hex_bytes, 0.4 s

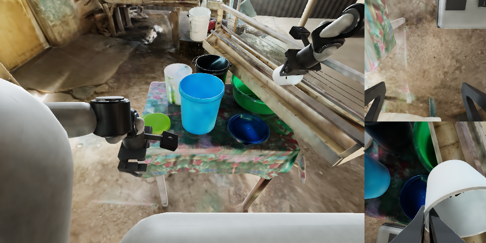R 348 329 549, -16 83 54, 99 10 14, 4. L -119 454 283, 0 100 0, -1 0 -100, 89. Base. Camera 625, 0 72 69, 100 0 0

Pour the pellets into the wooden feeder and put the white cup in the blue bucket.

8178527FF802813825FFF80080080080080080002B800800800
